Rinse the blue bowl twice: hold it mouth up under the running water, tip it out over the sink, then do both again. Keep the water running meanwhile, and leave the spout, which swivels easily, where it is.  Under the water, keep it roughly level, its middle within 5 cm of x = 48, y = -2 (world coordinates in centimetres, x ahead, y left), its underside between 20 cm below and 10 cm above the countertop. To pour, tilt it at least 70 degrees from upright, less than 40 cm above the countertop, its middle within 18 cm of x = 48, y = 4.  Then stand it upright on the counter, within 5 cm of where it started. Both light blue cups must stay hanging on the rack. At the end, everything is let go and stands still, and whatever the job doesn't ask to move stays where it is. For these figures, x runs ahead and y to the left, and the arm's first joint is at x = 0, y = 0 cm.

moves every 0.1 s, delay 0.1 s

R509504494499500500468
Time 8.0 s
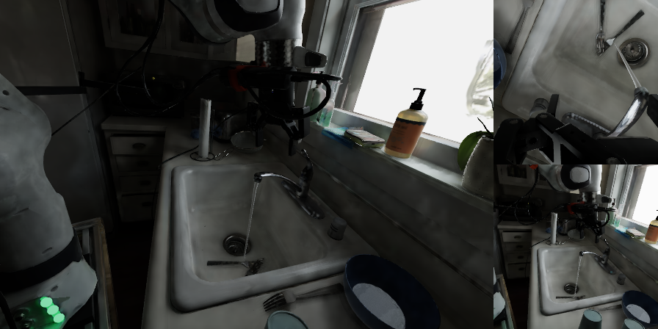C525 R522543361515599501426511567087e408451308

R518508489499500500468
R530513482498499500470
R540516477497498500480
R546518475496498500490
R549520475495498499500
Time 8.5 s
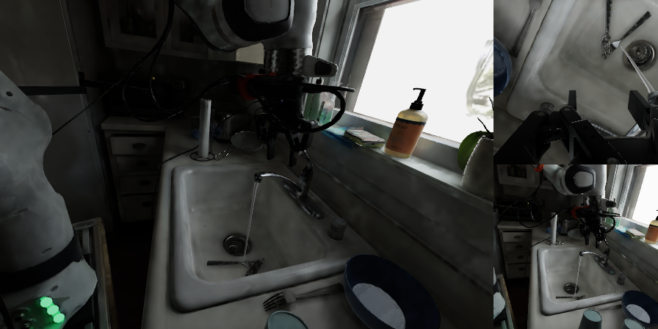C525 R528548355513599499426510567054e413451311

R549521476495498499500
R549522476495497499500
R548523476495497499500
R547524476495497499500
R546525476496498499500
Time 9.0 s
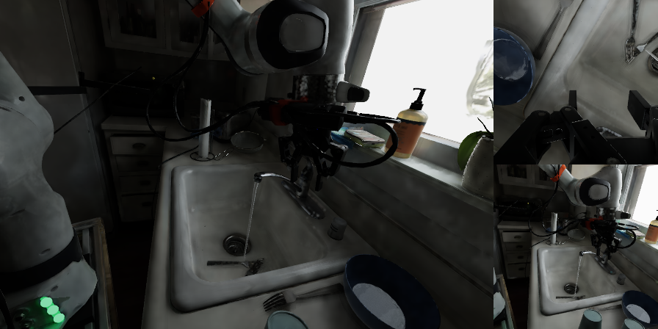C525 R542557347513599495426513566055e426451317

R545527477496498500500
R544529478496498500500
R543530480496498500500
R541532483497498499500
R537532485
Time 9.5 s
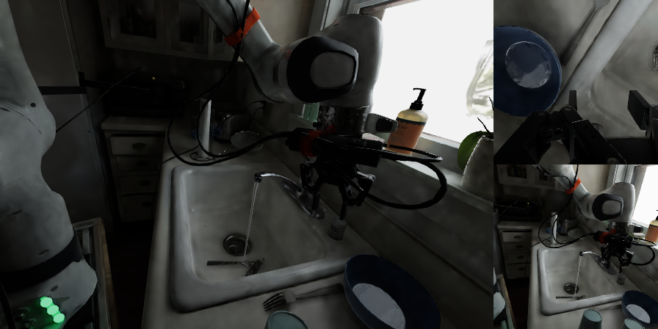C525 R555568338513599490425516564055e440455323

R532529488
R527524490500498500500
R522516493
R519512496
R517510497
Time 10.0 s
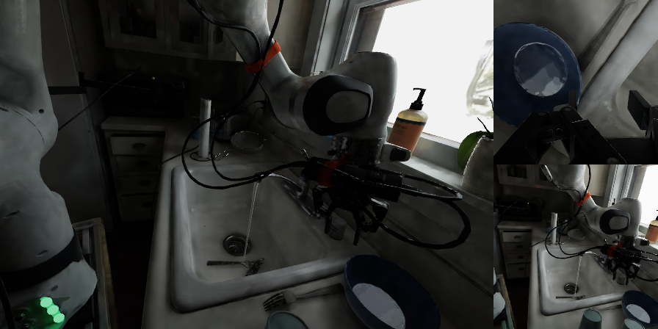C525 R562578334512599488424517563055e449459326

R515509498
R514509498
R513508498
R513508498
R512507498
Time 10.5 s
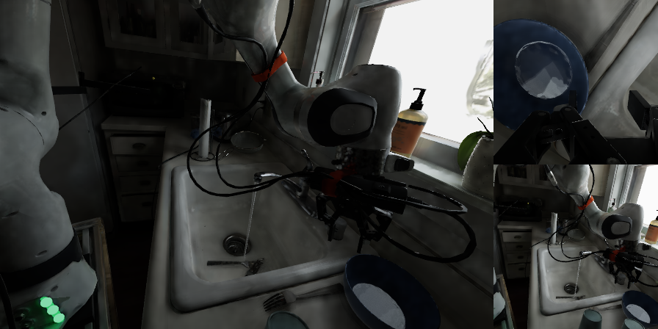C525 R564581333512599488424517562055e453461328

R512506498501499499500
R510504499
R509501500
R508500500
R508499500
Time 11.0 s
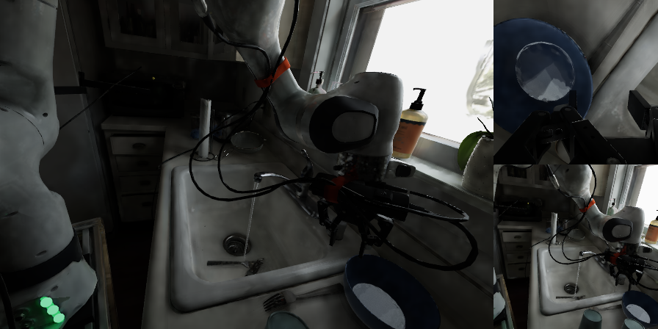C525 R565583333512599488424517562055e455462328

R508498500
R508498500
R506499500
R504500500
R502501500
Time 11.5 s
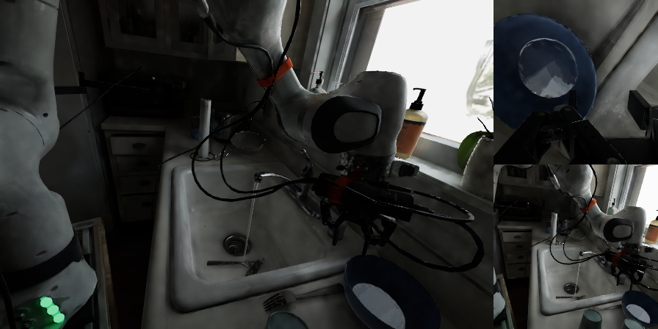C525 R567583333513599489423517562055e455462328

hold
hold
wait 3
R501510499
R503521498
R502521498
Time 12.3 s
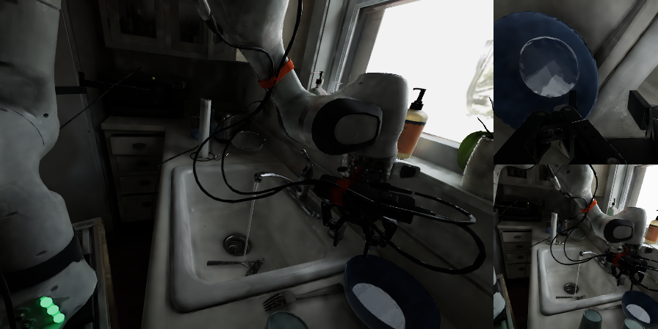C525 R568584333513599489423517562055e457463329

R502525497
R502524497
R503522498
R503519498
R502515499
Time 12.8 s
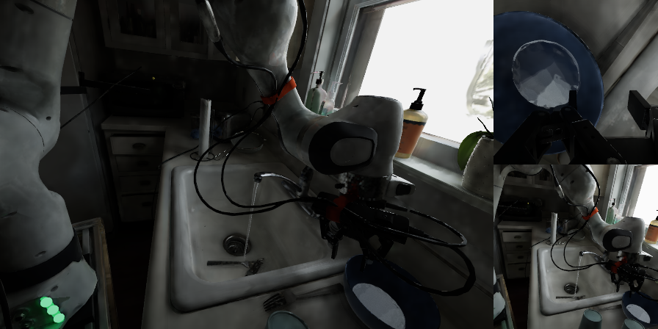C525 R568593331513599489423517562055e461466330

R502512500
R502510501
R502510502
R502510502
R502510502
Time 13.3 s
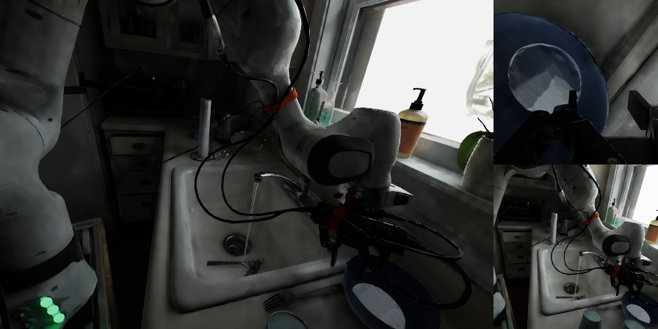C525 R569597330513598488423517562055e463468331

R501507503500500500460
R501504503500500500460
R501502503501500500460
R500501504501500500460
R500501503501500500466
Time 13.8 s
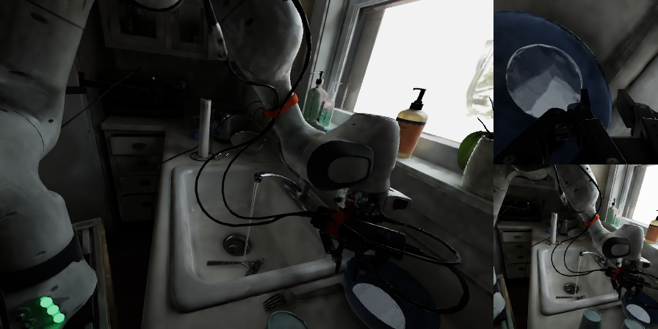C525 R569599330513598488424518562024e464469331

R500501503501500500475
R500501503500500500485
R500500502500500500495
R500500501500500500495
R500500500500500500495
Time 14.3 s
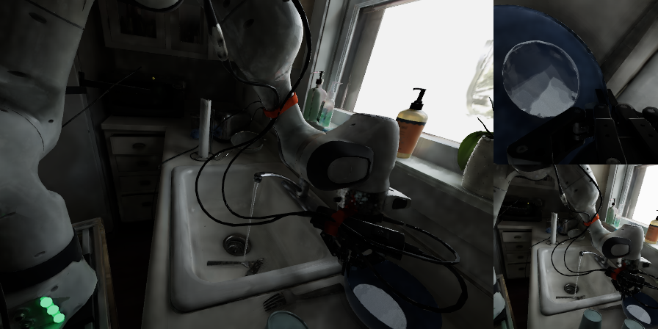C525 R569599331513598489423517562004e464469331

hold
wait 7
R496491504
R492481508500499500495
R476470516500493500495
R460460523499487500495
